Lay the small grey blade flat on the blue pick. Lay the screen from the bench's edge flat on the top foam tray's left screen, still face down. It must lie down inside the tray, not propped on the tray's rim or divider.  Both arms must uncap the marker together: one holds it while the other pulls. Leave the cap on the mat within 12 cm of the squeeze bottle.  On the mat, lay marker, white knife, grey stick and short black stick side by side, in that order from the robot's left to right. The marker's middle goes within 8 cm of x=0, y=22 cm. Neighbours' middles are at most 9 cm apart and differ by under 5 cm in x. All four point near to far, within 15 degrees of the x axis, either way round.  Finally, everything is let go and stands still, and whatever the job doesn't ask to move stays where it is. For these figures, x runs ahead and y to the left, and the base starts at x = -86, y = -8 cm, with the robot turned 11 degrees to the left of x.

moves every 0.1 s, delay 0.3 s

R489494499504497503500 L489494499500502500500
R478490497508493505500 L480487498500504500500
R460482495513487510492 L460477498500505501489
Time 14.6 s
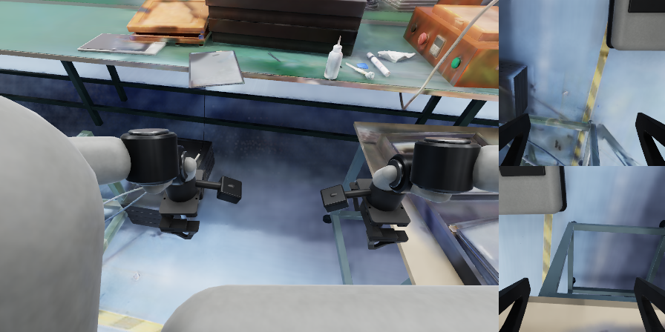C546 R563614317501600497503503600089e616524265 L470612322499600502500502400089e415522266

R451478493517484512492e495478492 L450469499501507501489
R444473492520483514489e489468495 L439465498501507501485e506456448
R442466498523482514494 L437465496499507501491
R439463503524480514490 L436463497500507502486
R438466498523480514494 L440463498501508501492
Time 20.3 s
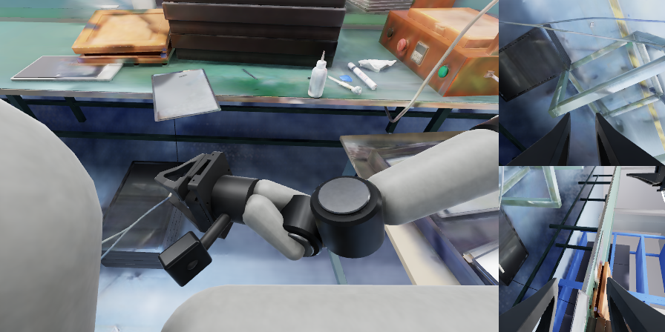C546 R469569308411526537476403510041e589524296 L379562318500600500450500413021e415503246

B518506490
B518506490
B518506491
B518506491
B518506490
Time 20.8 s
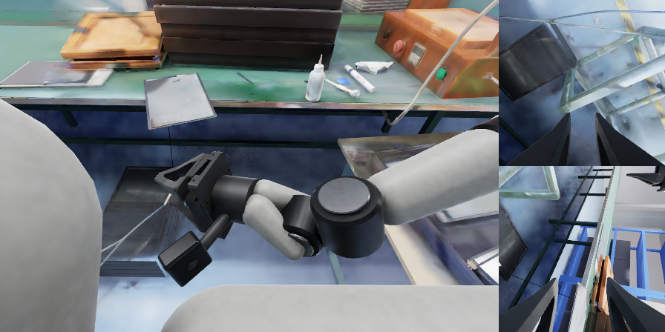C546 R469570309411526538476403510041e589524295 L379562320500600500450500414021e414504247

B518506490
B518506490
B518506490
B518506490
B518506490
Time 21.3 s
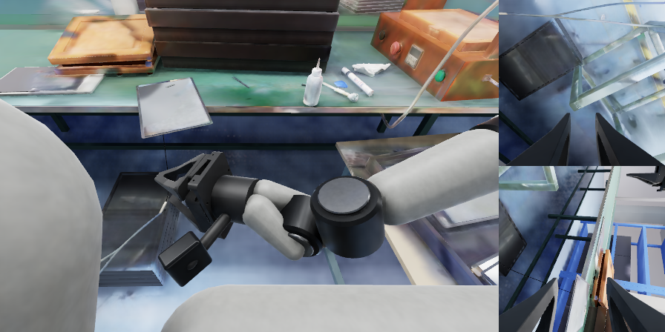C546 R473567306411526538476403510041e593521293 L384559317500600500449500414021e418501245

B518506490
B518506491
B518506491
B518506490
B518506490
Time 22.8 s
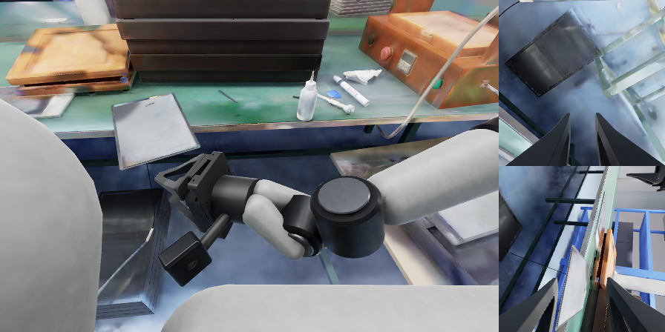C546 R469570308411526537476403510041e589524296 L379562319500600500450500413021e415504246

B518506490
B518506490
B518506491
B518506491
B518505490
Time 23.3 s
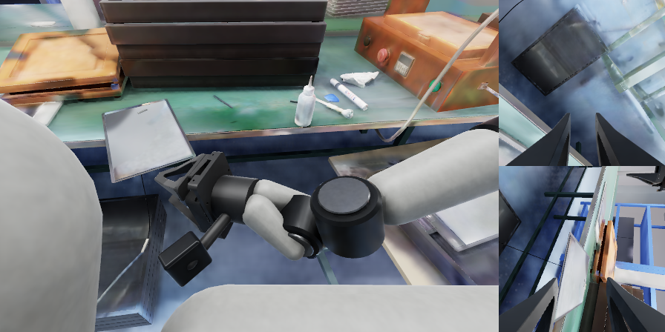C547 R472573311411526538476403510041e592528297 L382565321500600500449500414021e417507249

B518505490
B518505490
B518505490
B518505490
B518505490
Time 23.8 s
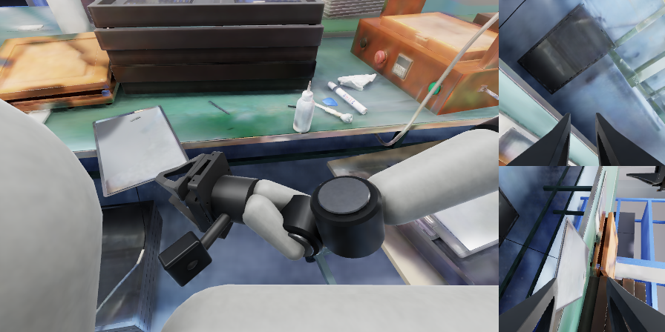C546 R472571309411526537476403510041e592525298 L382563319500600500451500413021e418505247

B518505490
B518505491
B518505491
B514503493
B509502496
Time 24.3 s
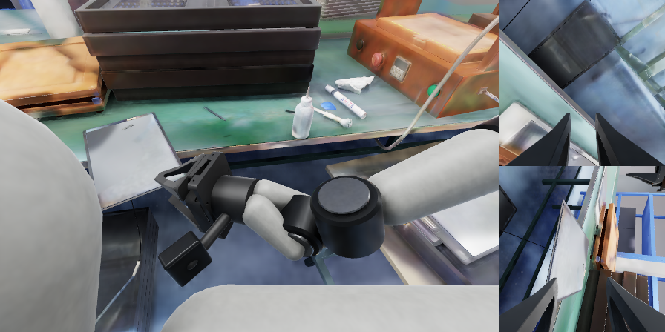C546 R471573310411526537476403510041e591528297 L381566321500600500450500413021e416508248

hold
hold
hold
hold
R496509501502500505500 L506501504502506501500
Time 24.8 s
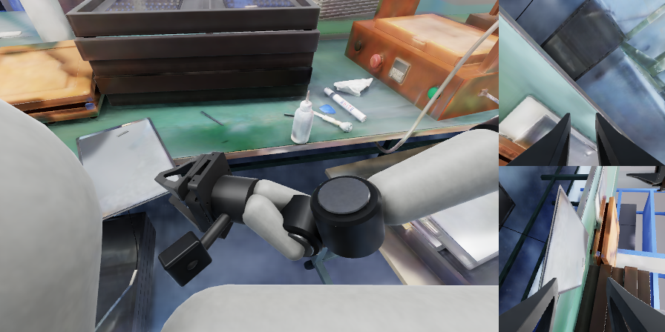C546 R470573305411526536476403510041e589530294 L380565314500600500451500413021e416507242

R491518503504500509500 L512502509503512501500
R485531505505500513500e487562513 L521503516506521501500
R480533504505500517500e485576508 L527505522508526501500
R479528504502501514500 L533505526509530501500
R478515504501500509500 L534505527509531502500
R476499506502499506500 L534505527509531502500
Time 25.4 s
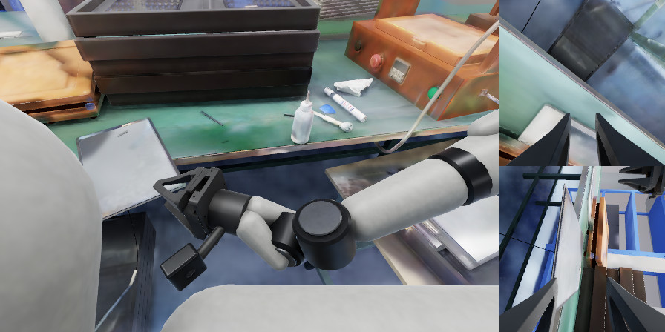C546 R465583307408508538492400501041e585544297 L387568319499600507430505428021e416508244

R476499507501499503500e488530498 L534507525509531501500
R478501506e491529495 L534508523508531501500
R480502505 L534508523508530501500
R488501502499500501460 L532508524509530501500
R494498501500500501460e501516494 L533508523509530501500
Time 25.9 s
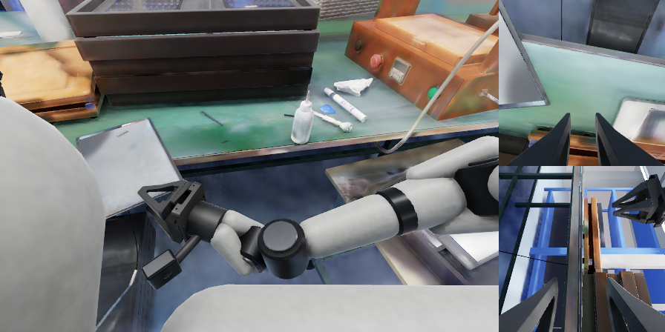C546 R455587311408499538500400499041e579563297 L403570332504597522403509478021e415510248

R498499500500500500474e504513489 L533508523508530502500
R501502501499500500495 L534508523509527504500
R502501499 L521508513505516502500e494480509
R501499500e501494482 L504507499499506500500e497467506
R501497502e501496478 L494495500e497463506
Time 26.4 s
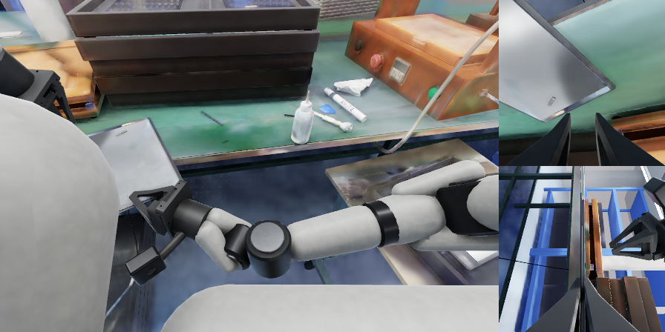C546 R451588312407500538500400500003e577569295 L420572346513592536405502530021e413513251

R501498500e500493478 L501480508502505498500e496463507
Re498489480 L514485516506512501500e497459513
Re497491478 L512496509504511501500e498459514
Re495491477 L510497505501508498500e497460516
R500502498e494490476 L501484510502506498500e495460516
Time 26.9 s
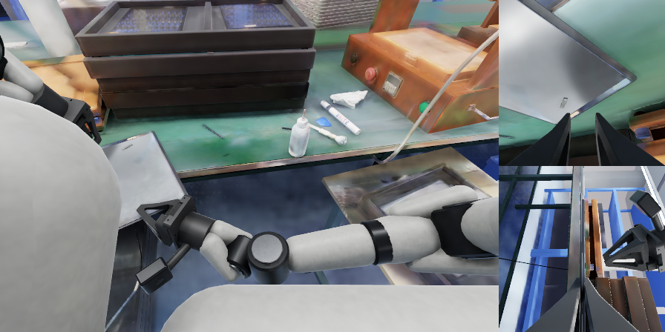C546 R450593314408500538500400501003e576573292 L421581348514593535407501536021e411514256

R499504498e492490474 L497490506500506497500e494460517
R500507500e490487470 L509502509503514500500e502443531
R500507500e488481466 L509504508502514500500e503437536
R500503499e486474465 L510494508500513498500e500434539
R500499498e484469465 L505475518502510497500e493440537
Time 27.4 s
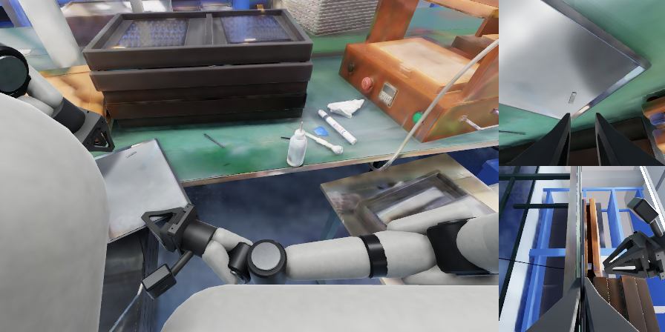C545 R451599315408499538501400500003e576578289 L424589350515592537410498543021e413512259

R500502499e481469462 L501483512499510494500e490444537
R500504499e477466457 L505503503497512496500e494439548
R500504499e473461453 L504505502495514494500e495435552
Re470455450 L507491510498514496500e496431559
Re466456440 L506479518500514493500e493431557
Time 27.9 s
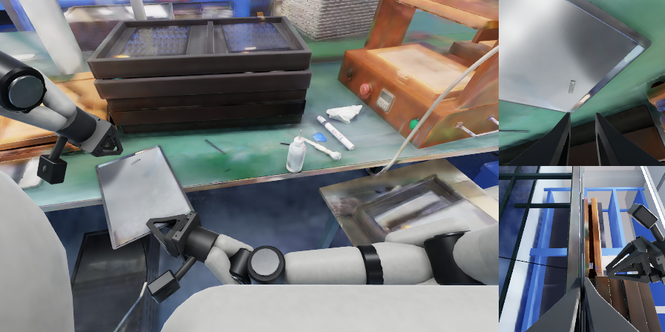C546 R451606311407500536500400500003e576583285 L426596348515591539413494548021e418510258

Re467457442 L502490506494511493500e489439554
Re467456449 L499494502493508492500e485446549
R500503499e467455452 L499497502493508492500e485449549
R501503501e467456452 L498497501493508492500e485449549
R500502500e467456452 L498497501493508492500e485449549
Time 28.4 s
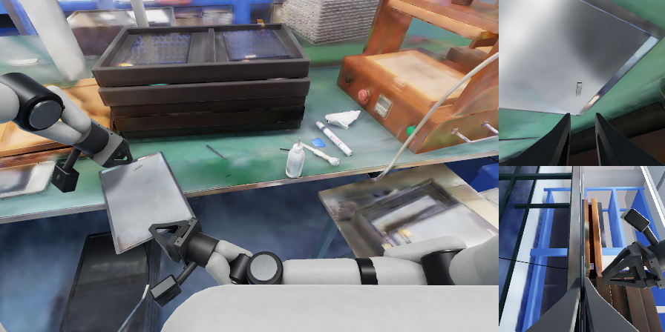C546 R449614312408500539500400501003e574591279 L428603351517590541417490555021e419513263

Re467455453 L498498501493508492500e485449548
Re467454454 L497498501493508492500e485449548
Re467453455 L497498501493508492500e485449549
Re468453455 L497498501493509492500e485449549
Re467452455 L497498501493508492500e485449549
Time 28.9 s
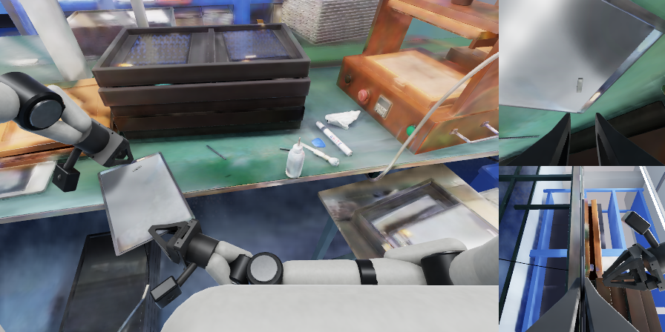C546 R449614312408500539501400500003e574592278 L428603351517590541417490555021e419513263

Re467452455 L497498501493508492500e485449549
Re467452455 L497498501493509492500e485449549
Re467452455 L497498501493509492500e485449549
L501504501495499501500
L501509502490498501500
L503512506487498501500
L502517501485497503500
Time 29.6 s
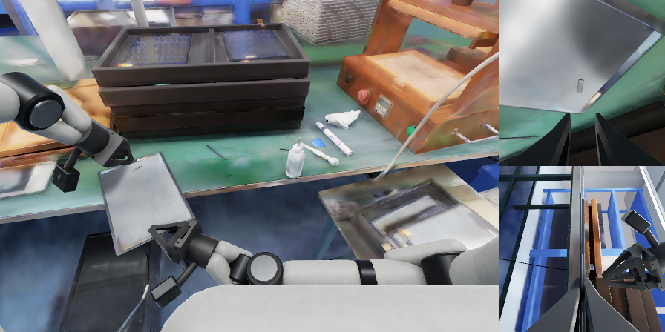C546 R449614312408500539500400500003e573591278 L428604351515591539417491555021e419513265

L501511499490498502500
L501501500495502499500e496496509
Re486476494 L499501502497502499500e498493510
Re484475488 L497506500495501499500
Re485481478 L496510498495501499500
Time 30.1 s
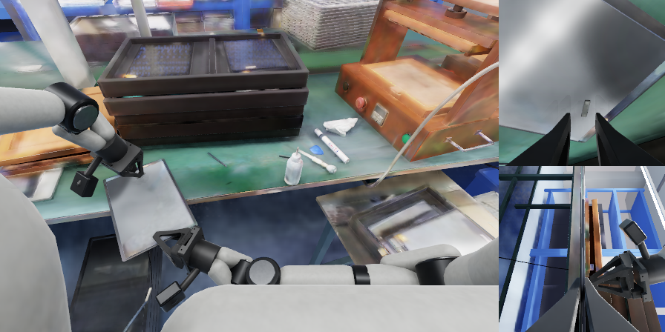C546 R450617313407500537500400500003e572589279 L430612354511596525414497551021e421519275

Re488487480 L503507502498502498500e506491514
R499501496e491490488 L502501505e506491510
R499501496 L501501503
R500503498e497500497 L500501500499501500480
R500504499e499503502 L499501499499501500480
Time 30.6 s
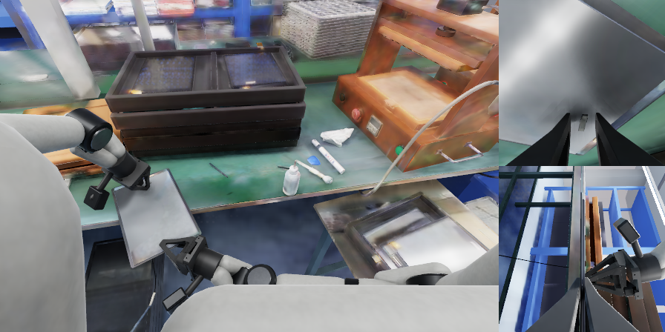C547 R452630313408501539499400501003e570597273 L431629354512597522414499551021e423531280

R501505499e501504506 L496501499499501500493
R501505500e502504506 L496501499
R500504500e502504507 L496501500
Re503503509 L497501500
R500502500e503504507 L496490498
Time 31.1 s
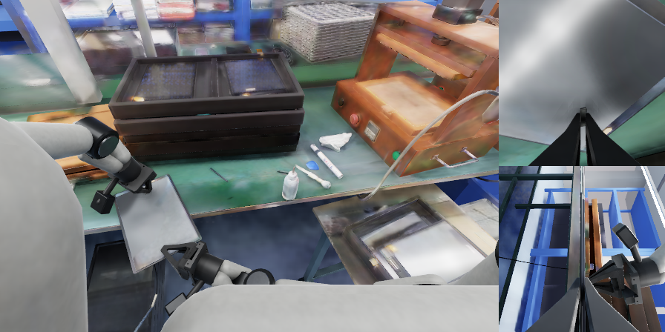C546 R453635312407500538500400500003e569599270 L433634354513597521414500551004e425534281

R501503500e498503493 L496478496
Re493502479 L493471495
R500499498e495498486 L492468496
R500501497 L494479498
Re500498500 L497488498
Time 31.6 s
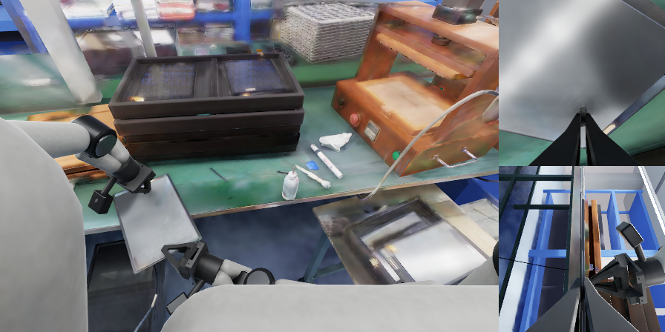C546 R453635313408499538501400499003e568600268 L433630352512597521415499552004e424531280

Re504500508 L499494499
R501505499e507503513 L499496501
R501505500e507504515 L500498501
R501503501e508503517 L500497501
R501503501e510502520 L500498501
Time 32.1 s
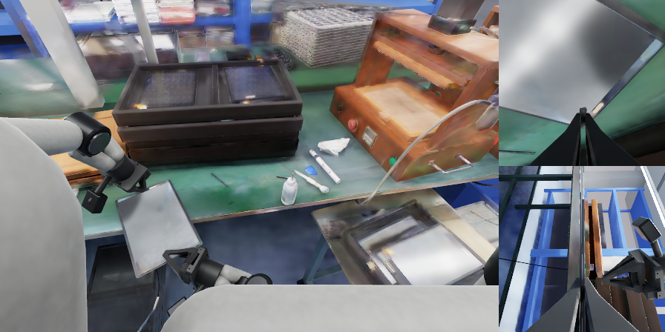C546 R449640313407500537500400500003e563604263 L428629353511597521414499551004e420530280

R502503501e510501520 L500498501
R502502500e511501522 L500498501
R501502500e512500523 L500498501
Re511500524 L500498501
Re512500523 L500498501
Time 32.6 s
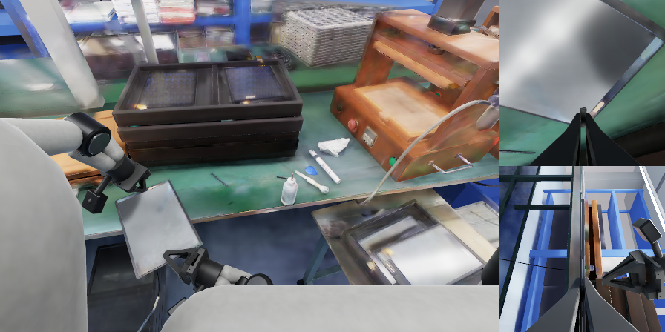C546 R449640313407500537500400500003e562605261 L428629353511597522414499552004e420529279

Re512500524
Re512500524
L490496493500495500497
L481494485500490500497
Re497503491 L463491472499482500497
Re497504489 L452490463499477500497
R501491499 L444487458499474501497
R501478497 L442485456499473501497
R502466497501502500498 L444485457499473501497
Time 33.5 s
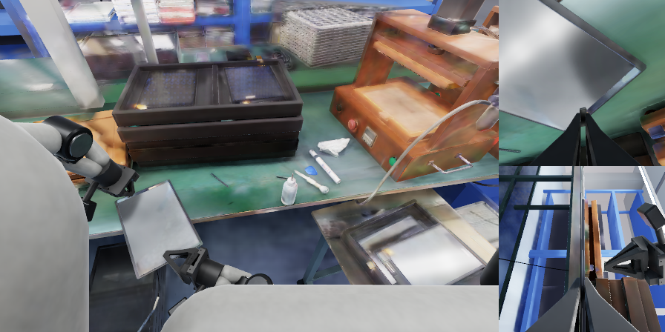C546 R449640314407500538500400500003e562606259 L417627345507597524405499532004e417525272

R500458496502502502498 L444485457500472501497
R500445498501504502498 L449486460500474500497
R501436499501506501498 L452487462500476500497
R502428498501507502498 L463490471500482500497
R503428498501507502498 L472493476499487500497
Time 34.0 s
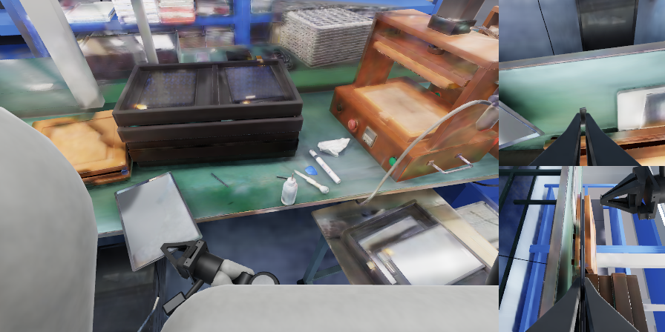C546 R450626314409502542498400501003e567605256 L391620324495597524401499486004e413517257

R503428499502507501498 L488497488499494500497
R503428500502508501498 L496500494
R503434509502508501498 L500501496
R502438517503508502498e487498516 L501501496
R499453538503509502498e480497527 L501501496
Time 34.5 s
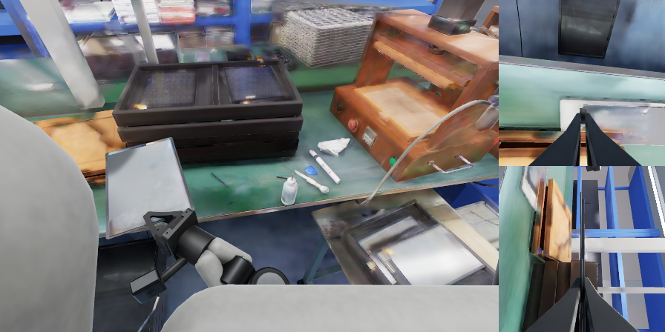C546 R451593313416503554498400502003e570605254 L379617317490597524405498467004e413514251

R496464553504509502498 L501501496
R494476566503509502498 L500500497
R493483568503509501498 L500500498
R493481564503508502498
R492479558504506502498e474486534
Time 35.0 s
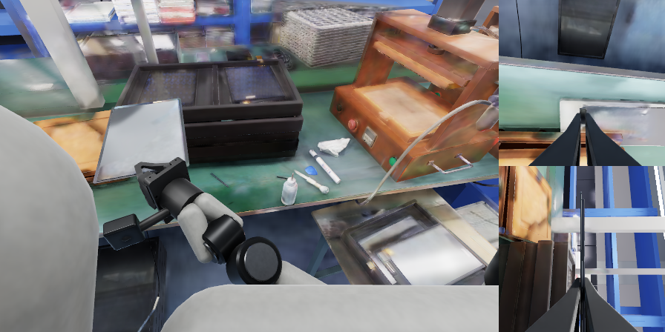C546 R449578332424503565499400503003e561604262 L379617317490597523406498467004e413514251

R494479543504504502498e482486528
R497480532504504502498
R499483516504502503498
R500485506503501502498
R502488501503500501498
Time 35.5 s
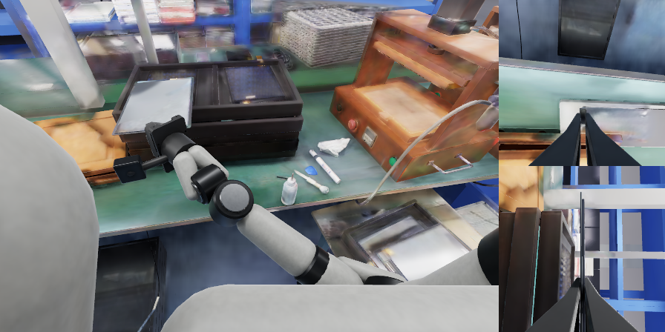C546 R446576358431504573498400503003e550600275 L379617316490597523406498467004e413514251

R501488501
R501488501503500502498
R502488501503501502498
R501490500
R501493500
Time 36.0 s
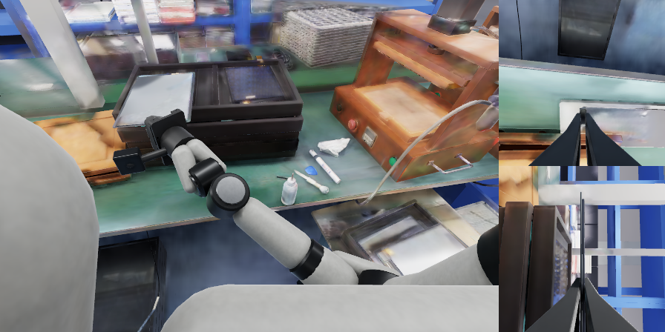C546 R446576359432503573498400502003e549599276 L379617316490597523406498467004e413514251

R501496500
R501497500
R500498500
hold
hold
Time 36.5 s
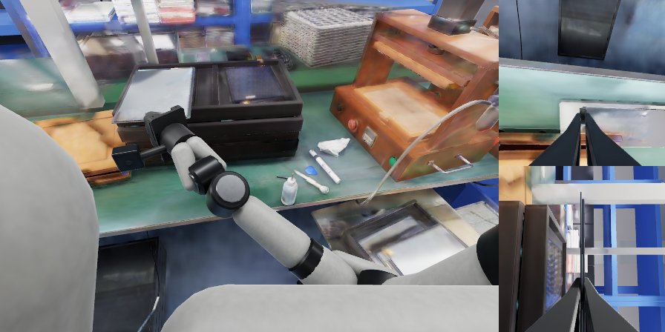C546 R446573359432500573500400500003e548599276 L379617316490597523406498467004e413514252

B505500500
B510501500
B515502500
B518503500
B519503499
B519503499
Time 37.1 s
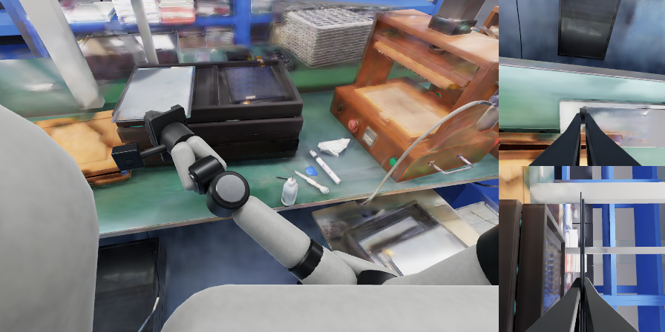C546 R446573360432500574500400500003e548599277 L379617317490597523406498467004e413514253

B519503500
B519503500
B519503499
B518503499
B518503500
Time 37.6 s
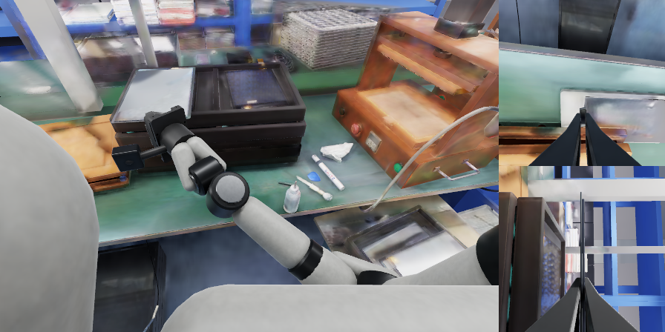C546 R450576363432500574500400500003e552602279 L383620319490597523406498467004e417517255

B518503500
B518503500
B514502500
B509501500
hold
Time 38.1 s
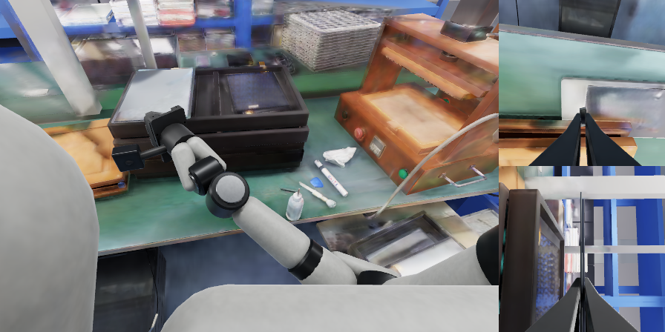C546 R446573362433500574500400500003e548599277 L379617319490597523405498468004e412514254

hold
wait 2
R498500514496500499498
R495501527492500499498
R492499543487500498498
R488500549484499498498
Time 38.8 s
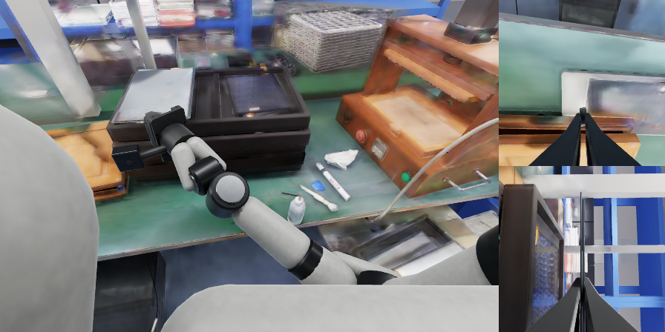C546 R446578362432501574500400501003e547603279 L380622318490597523405498467004e413519253

R489497543486499499498
R492496535489499500498e485475525
R493501520494499500498e493482517
R495504511
R499505504493499499514
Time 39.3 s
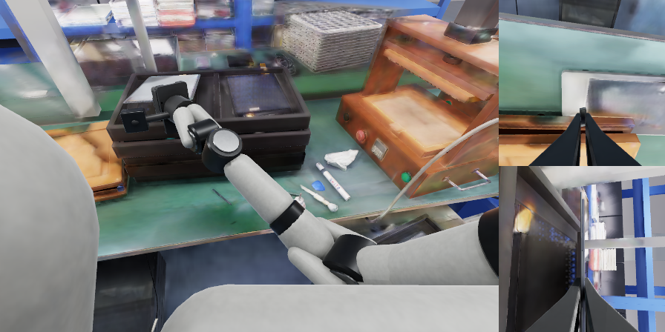C546 R444580385434520572498403525003e538595288 L380622318490597523405498467004e413519253

R500504502486499499507
R500506500478500498515
R501508499474500498509
R501510497479500498509
R501512495485500499500
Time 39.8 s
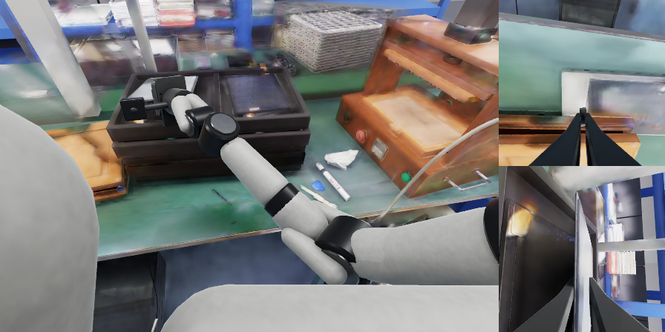C546 R442584387434535566495409542013e535591292 L380622318490597523405498467004e413519253

R501514489491500499500
R502512486495500500500e509506496
R502507482e512508495
R504508481
R505499482
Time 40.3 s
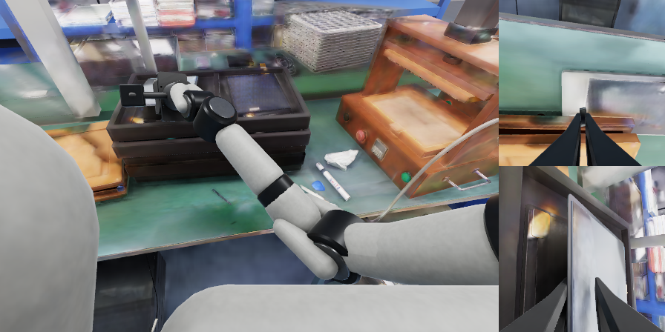C546 R442586384434548558495420560022e533589293 L380622318490597523405498467004e413519253

R503495480
R503502487
R504509495497500498500
R504512499497500498500
R503512499497500498500
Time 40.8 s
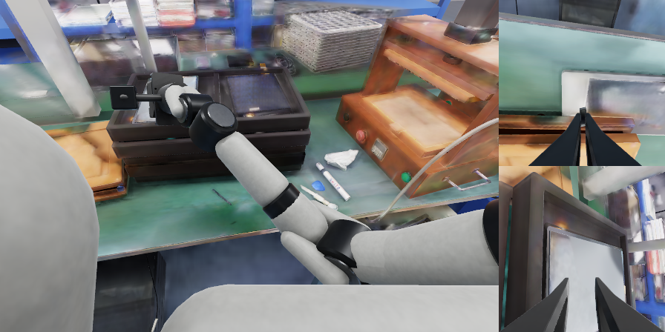C546 R442581376433547558495420559022e536592291 L380622318490597523405498467004e413519253

R502510498
R502509498
R502508499
R501505499
R501502500
